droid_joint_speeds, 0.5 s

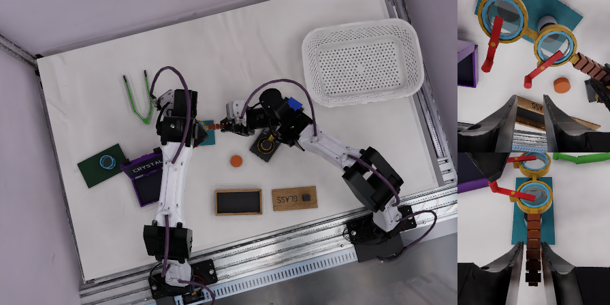R joints 31 121 76 20 -46 -17, 400 73 100, 16 94 -31, 98 -18 -2, 15. L joints -20 119 112 -76 -5 -39, 375 164 135, 14 2 -99, 34 -94 3, 27. Camera 219 108 1322, 8 -2 -100, -26 -97 0

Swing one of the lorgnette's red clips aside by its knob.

[0.00, 0.00, 0.00, 0.00, 0.00, 0.00, 1.00, 0.00, -0.03, -0.16, 0.13, 0.00, 0.01, 0.70]
